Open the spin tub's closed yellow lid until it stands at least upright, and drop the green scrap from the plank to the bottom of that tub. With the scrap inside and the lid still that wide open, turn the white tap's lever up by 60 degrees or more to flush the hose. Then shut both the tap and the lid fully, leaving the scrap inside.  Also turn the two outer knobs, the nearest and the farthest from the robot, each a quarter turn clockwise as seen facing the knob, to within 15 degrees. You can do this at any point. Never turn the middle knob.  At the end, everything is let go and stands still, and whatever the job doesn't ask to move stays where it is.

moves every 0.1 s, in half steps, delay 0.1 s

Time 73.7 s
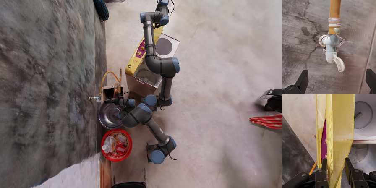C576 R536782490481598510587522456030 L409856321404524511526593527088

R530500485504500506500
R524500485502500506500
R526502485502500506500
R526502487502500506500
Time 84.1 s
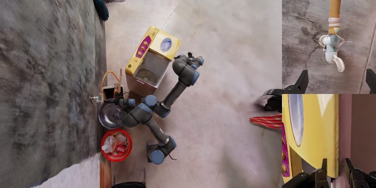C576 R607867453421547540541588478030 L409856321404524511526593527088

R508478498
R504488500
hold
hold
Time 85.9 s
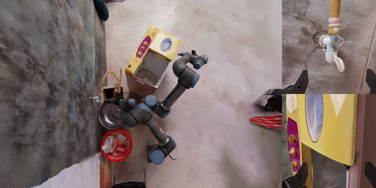C576 R611853451421547540541588479088 L409856321404524511526593527088

hold
hold
hold
hold
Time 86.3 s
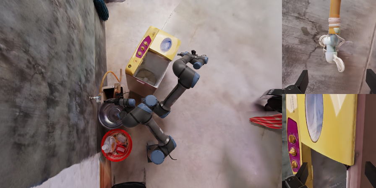C576 R611853451421547540541588479088 L409856321404524511526593527088

hold
hold
hold
hold
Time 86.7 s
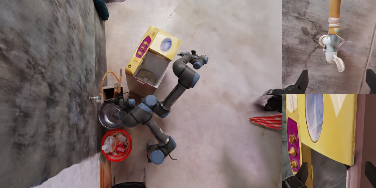C576 R611853451421547540541588479088 L409856321404524511526593527088

hold
hold
hold
hold
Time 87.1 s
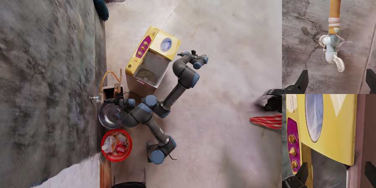C576 R611853451421547540541588479088 L409856321404524511526593527088

done
